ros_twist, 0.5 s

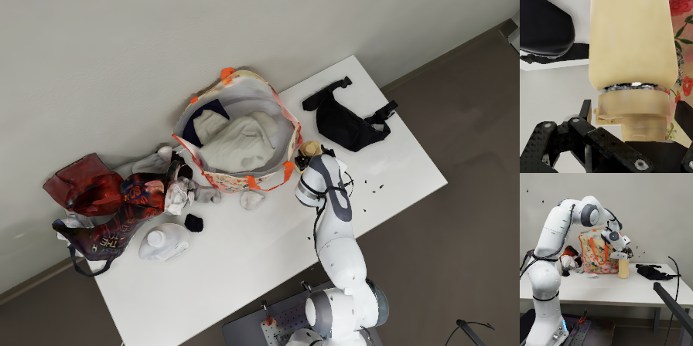R 697 -306 226, 81 -14 -58, 17 98 0, 88. Camera 347 59 1599, 24 -10 -97, -39 -92 0

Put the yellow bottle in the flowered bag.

twist: {linear: {x: 0.000, y: -0.001, z: -0.001}, angular: {x: 0.00, y: 0.00, z: 0.00}}
gripper: {position: 0.030}
